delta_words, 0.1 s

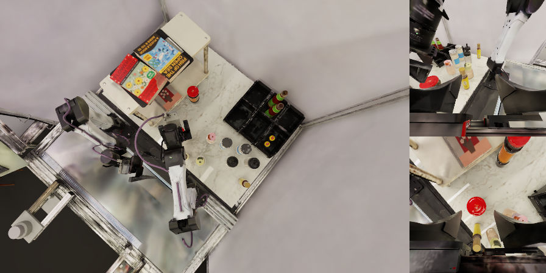R -148 835 132, -14 75 65, 98 0 22, 85. L -248 805 -52, 97 -17 -19, -19 2 -98, 86. Camera 1024, -1 99 13, 100 1 0

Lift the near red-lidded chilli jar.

R right 2 down 15 near 11 tipnear 4 cw 1 tipright 1 open 1 L right 0 close 1
